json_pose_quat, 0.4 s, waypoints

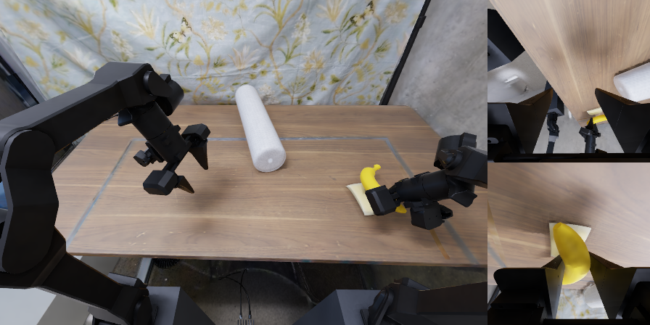R 278 -342 66, 42 16 -89, -33 94 2, 29. L 259 141 170, -5 -37 -93, 95 -32 7, 68. Camera -50 21 542, 69 2 -72, 2 -100 -2
{"right": {"position": [0.278, -0.342, 0.066], "rotation": [0.226, -0.161, 0.960, 0.046], "gripper": 0.029}, "left": {"position": [0.259, 0.141, 0.170], "rotation": [0.137, 0.801, 0.568, -0.128], "gripper": 0.068}}

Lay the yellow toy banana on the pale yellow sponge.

{"right": {"position": [0.277, -0.343, 0.041], "rotation": [0.221, -0.206, 0.952, 0.048], "gripper": 0.018}, "left": {"position": [0.258, 0.141, 0.170]}}
